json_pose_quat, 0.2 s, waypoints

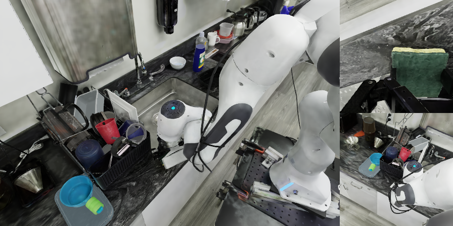R 472 187 54, 14 -9 -99, 52 85 0, 60. Camera 219 557 784, 37 -59 -72, -84 -54 0
{"arm": {"position": [0.472, 0.187, 0.054], "rotation": [0.082, 0.270, 0.959, -0.025], "gripper": 0.060}}

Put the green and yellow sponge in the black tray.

{"arm": {"position": [0.469, 0.187, 0.058], "rotation": [0.087, 0.279, 0.956, -0.026], "gripper": 0.019}}
